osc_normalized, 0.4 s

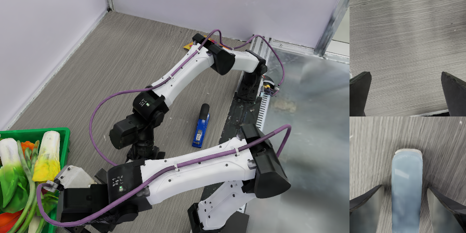R 228 189 19, -15 44 -89, 97 24 -4, 55. L 241 399 167, 54 -12 -83, -17 -98 3, 86. Camera 4 561 868, 20 -57 -80, -94 -34 0

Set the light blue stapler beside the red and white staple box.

[0.004, 0.000, 0.000, 0.004, 0.003, 0.000, -0.29, 0.000, 0.000, 0.000, 0.000, 0.000, 0.000, -1.00]
